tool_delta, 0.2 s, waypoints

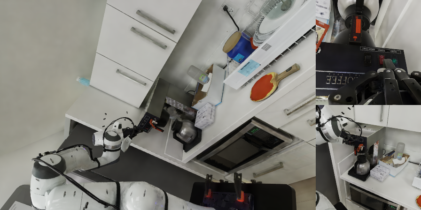R -570 163 1103, 19 75 64, -96 -1 29, 0. Camera 568, -29 15 94, 46 89 0

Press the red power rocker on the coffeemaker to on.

R501501508500500500501
